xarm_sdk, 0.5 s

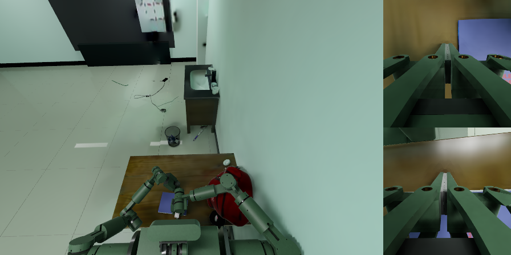R 256 62 17, -13 12 -98, 13 99 10, 0. L 437 34 20, -6 -44 -89, -99 13 1, 0. Camera -53 -62 1267, 69 0 -72, -2 -100 -2
right.set_servo_cartesian([256.0, 61.9, 17.2, 174.1, -8.2, 173.2])
right.set_gripper_position(0)
left.set_servo_cartesian([437.3, 33.6, 20.0, 179.6, -26.6, -97.2])
left.set_gripper_position(0)

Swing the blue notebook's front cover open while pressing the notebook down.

right.set_servo_cartesian([256.1, 61.8, 19.2, 174.0, -8.4, 173.3])
left.set_servo_cartesian([437.3, 33.6, 20.0, 179.6, -26.5, -97.3])
